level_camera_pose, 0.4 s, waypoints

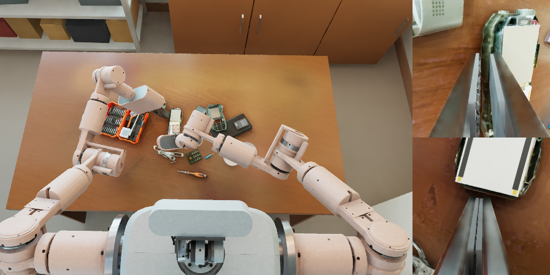R -122 1225 475, -23 90 37, 97 17 20, 0. L -158 1220 584, 58 82 -3, 82 -58 -4, 5. Camera 1246, 1 93 37, 100 -1 0
R470806369477590537597517520000 L460805396558582497582442496005

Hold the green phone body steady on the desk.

L461807396558581497581442496004
